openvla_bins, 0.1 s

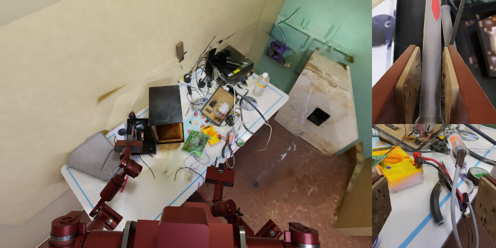R 197 201 1118, 22 -67 71, 97 12 -19, 50. L -328 92 1228, -11 -31 94, 99 4 13, 12. Camera 1198, 0 -48 -88

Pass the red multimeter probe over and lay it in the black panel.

129 127 132 128 128 128 173 129 124 133 129 123 121 0
